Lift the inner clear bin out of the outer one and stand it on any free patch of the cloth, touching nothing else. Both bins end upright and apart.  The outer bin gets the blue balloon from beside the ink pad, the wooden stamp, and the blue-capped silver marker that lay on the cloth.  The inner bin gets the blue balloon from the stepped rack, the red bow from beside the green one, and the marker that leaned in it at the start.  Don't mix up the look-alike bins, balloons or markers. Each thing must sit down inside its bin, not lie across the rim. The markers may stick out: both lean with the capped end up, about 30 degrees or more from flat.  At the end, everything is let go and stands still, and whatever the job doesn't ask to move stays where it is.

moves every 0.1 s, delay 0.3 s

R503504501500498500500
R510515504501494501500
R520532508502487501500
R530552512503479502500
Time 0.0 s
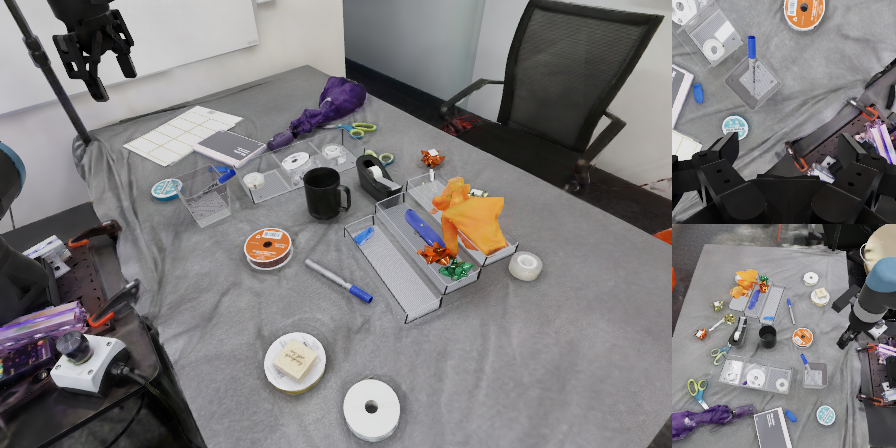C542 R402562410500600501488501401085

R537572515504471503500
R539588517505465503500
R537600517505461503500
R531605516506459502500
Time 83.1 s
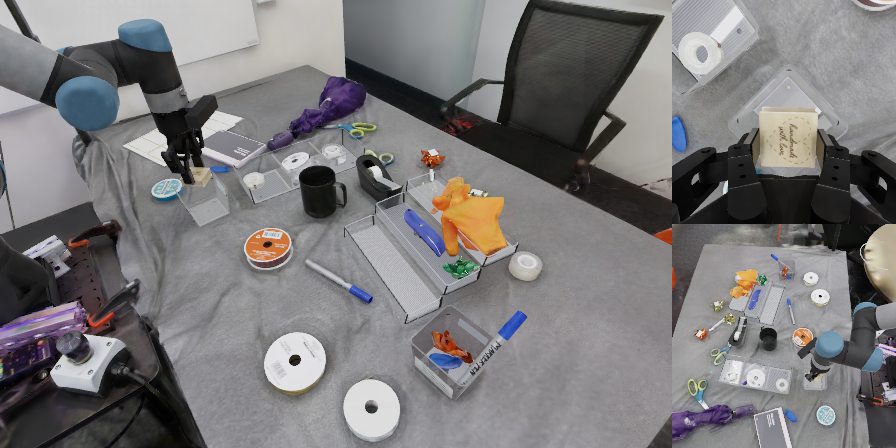C542 R412620431500600500484500401046

R502536501
R500560501
R499566500
R498554500
R498536500
R498520500
R499510500
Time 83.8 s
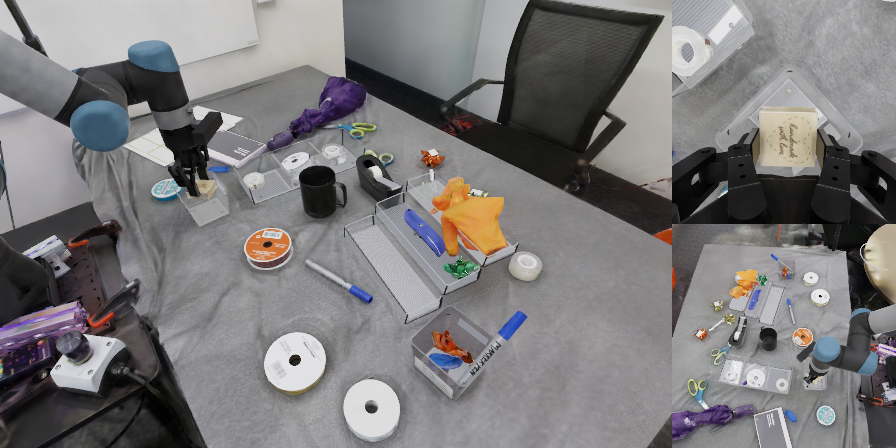C542 R412631431500600500484500401046

R499505500
R499503500
hold
hold
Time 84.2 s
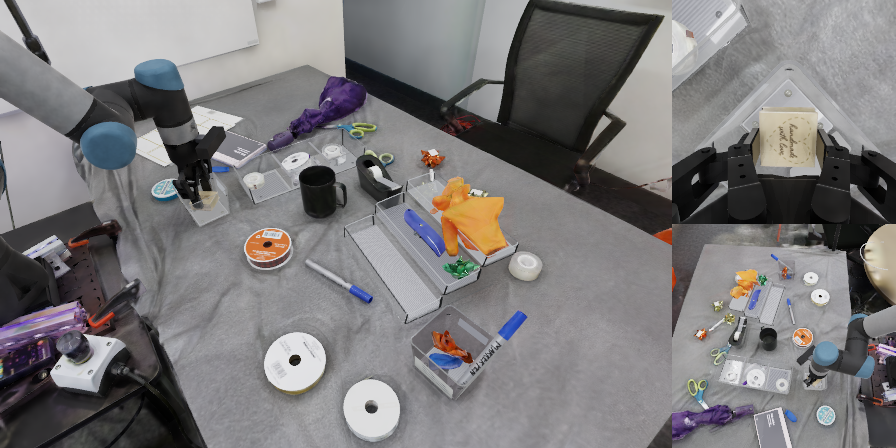C542 R412637431500600500484500401046

hold
R500500501500501500514
R500500501500501500510
R500500501500501500510
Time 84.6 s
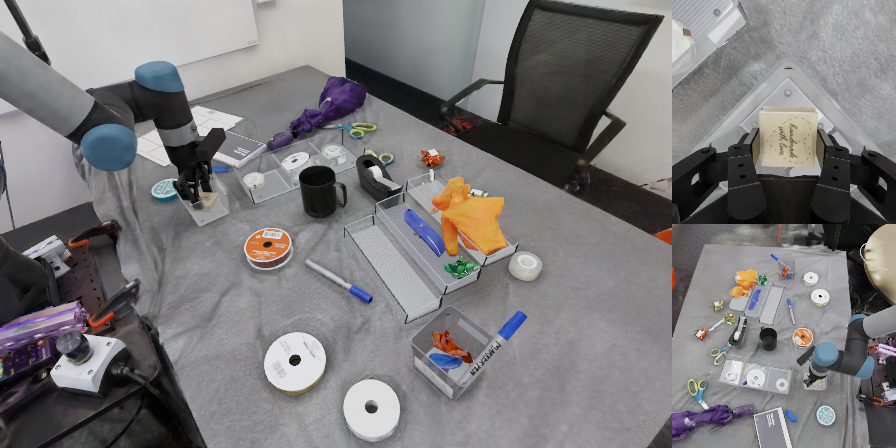C542 R411638431500600500484500401046

R501500500500500500510
R501500500501500500510
hold
R501493500
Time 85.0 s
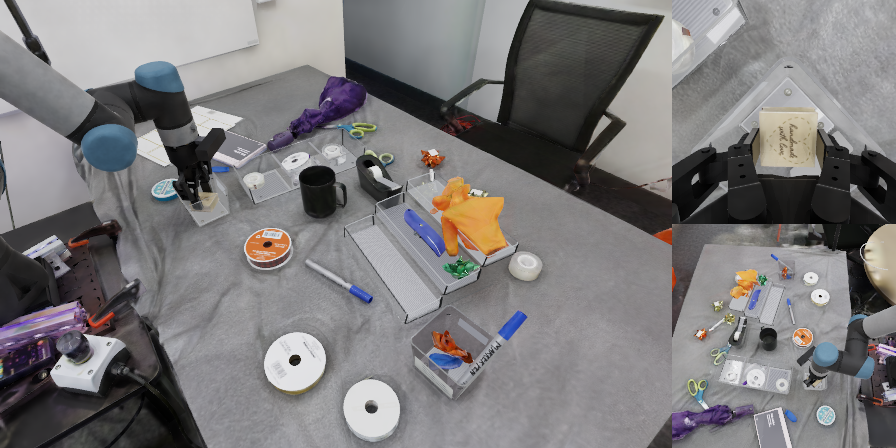C542 R411638431500600500483500401052

R501487500
R501482499
R501478499
R501475499
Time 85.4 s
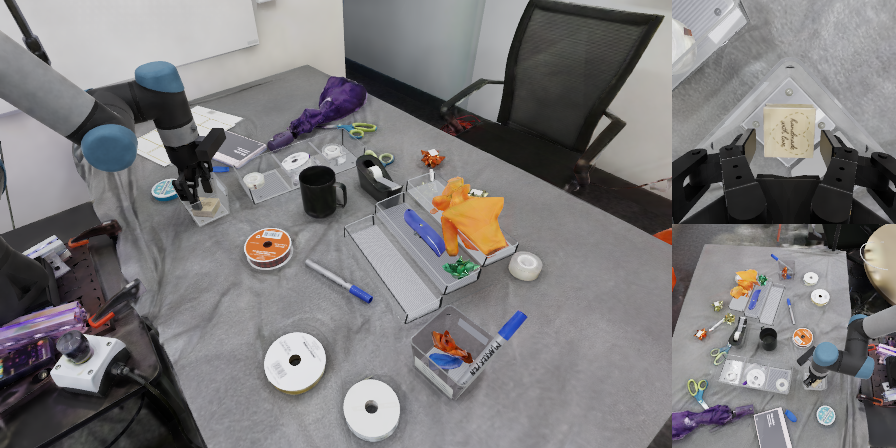C542 R411638431500600500484500401056

R501474499
R501474499
R501474499500500500481
R501474499500500500481
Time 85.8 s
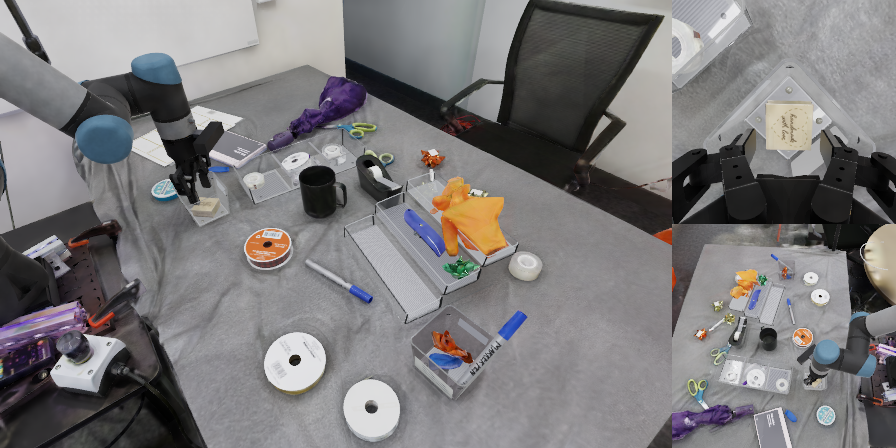C542 R411634431500600500484500401056

R501474499500500500481
R501473499
R501473499500500500490
R501473499
